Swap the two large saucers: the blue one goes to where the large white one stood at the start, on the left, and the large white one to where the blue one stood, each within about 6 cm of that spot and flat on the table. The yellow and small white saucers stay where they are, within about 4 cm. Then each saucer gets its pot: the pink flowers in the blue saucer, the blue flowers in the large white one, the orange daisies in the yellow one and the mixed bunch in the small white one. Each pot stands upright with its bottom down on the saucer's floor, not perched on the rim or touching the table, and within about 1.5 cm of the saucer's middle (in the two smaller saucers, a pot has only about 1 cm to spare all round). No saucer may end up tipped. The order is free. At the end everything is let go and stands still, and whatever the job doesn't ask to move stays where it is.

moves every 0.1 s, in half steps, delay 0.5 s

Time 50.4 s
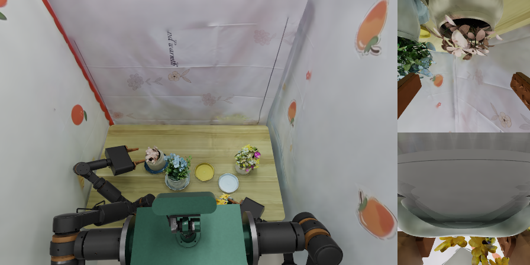C557 R522777334421520557442500419033e568768218 L417767390577543547447501585072e419778325

R495492506
hold
hold
hold
hold
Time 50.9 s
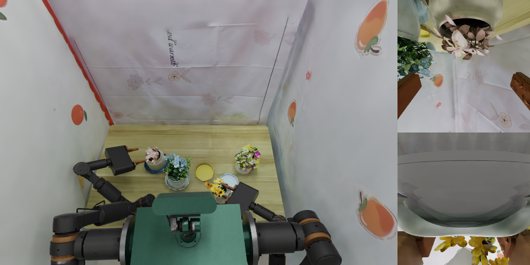C557 R516767346421519557441500419033e559779233 L417767390577543547447501585072e419778325

R494508518500502500500e497510515
R476526564497508500500e486524544
R451542613494516501500e470534577
R431538637497518500500e463534596
R422526636503516500500e462528601
R428508613506512499500e467518587
R451500568504506498500e478510558
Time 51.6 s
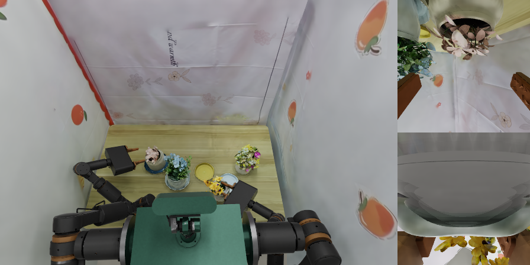C557 R515769351422520559440500420033e557781237 L417767390577543547447501585072e419778325

R481498526e492502521
R496498505
hold
hold
hold
